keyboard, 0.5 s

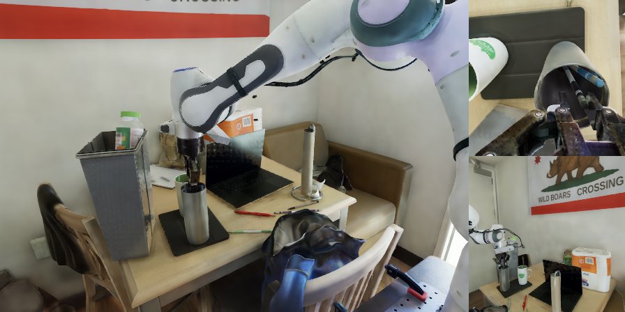R -140 375 737, -4 100 4, 33 6 -94, 24. Camera 586, -1 36 93, 100 3 0

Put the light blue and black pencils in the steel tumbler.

> x1
